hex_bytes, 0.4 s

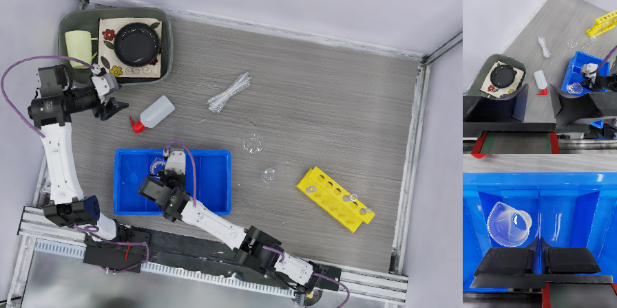R -169 1468 92, -7 84 53, 100 9 0, 2. L -285 1233 308, 80 49 34, 40 -2 -92, 48. Camera 1526, 1 99 12, 100 -1 0

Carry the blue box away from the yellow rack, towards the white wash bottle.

7F18008087FF8047FEFFF800800800800800800713
